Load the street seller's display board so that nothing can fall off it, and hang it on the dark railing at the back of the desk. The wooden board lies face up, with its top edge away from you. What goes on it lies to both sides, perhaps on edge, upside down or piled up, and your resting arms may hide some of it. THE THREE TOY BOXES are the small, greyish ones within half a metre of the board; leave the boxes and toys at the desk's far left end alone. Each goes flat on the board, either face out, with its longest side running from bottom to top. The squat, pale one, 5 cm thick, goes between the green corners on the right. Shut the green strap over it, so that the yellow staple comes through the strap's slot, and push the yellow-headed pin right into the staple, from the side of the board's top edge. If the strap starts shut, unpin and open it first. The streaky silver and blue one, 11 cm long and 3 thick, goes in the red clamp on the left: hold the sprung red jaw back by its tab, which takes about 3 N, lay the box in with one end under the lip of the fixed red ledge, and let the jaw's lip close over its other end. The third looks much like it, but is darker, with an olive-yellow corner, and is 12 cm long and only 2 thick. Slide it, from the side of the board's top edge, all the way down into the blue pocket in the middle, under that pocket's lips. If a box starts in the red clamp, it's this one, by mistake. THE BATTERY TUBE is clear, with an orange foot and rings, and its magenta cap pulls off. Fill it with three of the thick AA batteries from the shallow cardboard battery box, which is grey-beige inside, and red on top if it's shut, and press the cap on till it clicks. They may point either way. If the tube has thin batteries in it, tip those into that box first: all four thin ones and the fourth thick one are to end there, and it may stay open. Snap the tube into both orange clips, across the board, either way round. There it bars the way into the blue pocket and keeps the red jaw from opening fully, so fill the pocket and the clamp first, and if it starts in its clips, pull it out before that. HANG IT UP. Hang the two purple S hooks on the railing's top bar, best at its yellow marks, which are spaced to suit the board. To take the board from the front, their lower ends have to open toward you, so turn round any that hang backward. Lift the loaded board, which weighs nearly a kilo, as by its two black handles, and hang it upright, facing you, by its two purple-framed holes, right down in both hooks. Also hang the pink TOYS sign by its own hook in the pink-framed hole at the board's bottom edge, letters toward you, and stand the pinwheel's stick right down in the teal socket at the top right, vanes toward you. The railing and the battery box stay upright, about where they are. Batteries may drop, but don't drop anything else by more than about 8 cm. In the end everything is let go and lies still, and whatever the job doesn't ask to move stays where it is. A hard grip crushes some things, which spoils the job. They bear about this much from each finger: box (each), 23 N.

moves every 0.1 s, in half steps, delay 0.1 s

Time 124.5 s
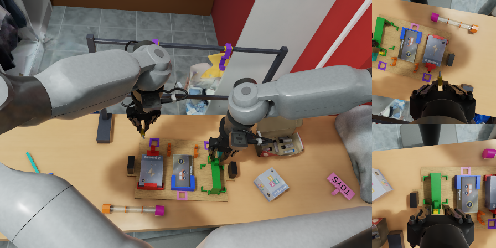C556 R551702350499600500400499498028e635585347 L491686362497600502404498472012e437581297

R502502498498500500488
R502502498498500500488
R502502500500502500490
R502502500500502500491
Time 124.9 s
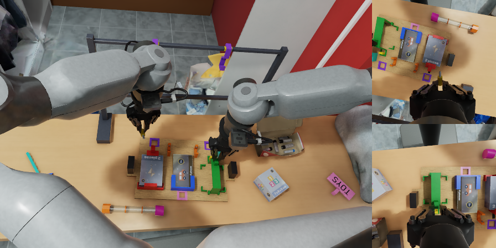C556 R552702350500600500400500498014e635585347 L491686362497600502404498472012e437581297

R498502500500500500493
R498502500500500500494
R498500500500500500495
R498500500500500500504
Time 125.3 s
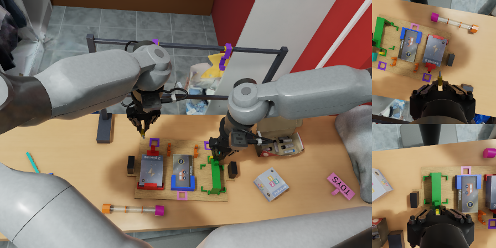C556 R552702350500600500400500498012e635585347 L491686362497600502404498472012e437581297

hold
hold
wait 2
R499492492498500500507
R498482484
